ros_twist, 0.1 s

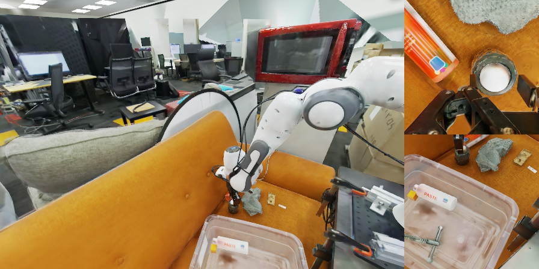R 583 16 68, -7 0 -100, -77 64 5, 53. Camera 329 588 846, 54 -68 -49, -79 -61 -3

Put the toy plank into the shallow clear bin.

twist: {linear: {x: -0.015, y: -0.024, z: 0.109}, angular: {x: 0.00, y: -0.02, z: 0.13}}
gripper: {position: 0.057}
